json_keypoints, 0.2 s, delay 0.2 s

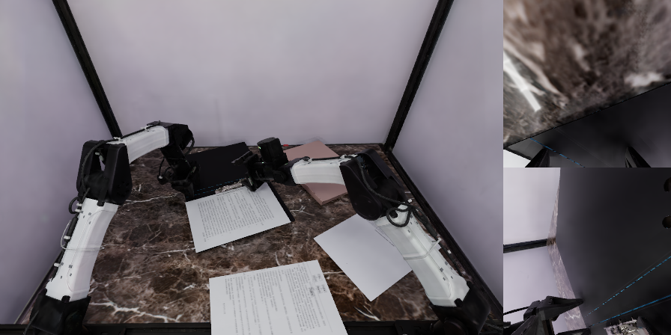R 512 60 58, 53 70 -48, -30 -37 -88, 77. L 473 224 16, -2 -26 -97, 99 -17 2, 59. Camera -185 2 657, 77 1 -64, 0 -100 -2
{"right": {"points": [448.6, -24.9, 114.7, 526.2, 77.8, 100.5, 497.3, 41.5, 14.8]}, "left": {"points": [475.8, 255.0, 132.2, 511.8, 217.7, 17.1, 434.3, 231.1, 15.4]}}

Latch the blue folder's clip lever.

{"right": {"points": [455.3, -23.7, 115.2, 534.6, 78.1, 103.4, 506.6, 42.8, 16.5]}, "left": {"points": [468.2, 254.5, 108.9, 493.3, 220.6, -10.1, 416.1, 234.0, -4.3]}}
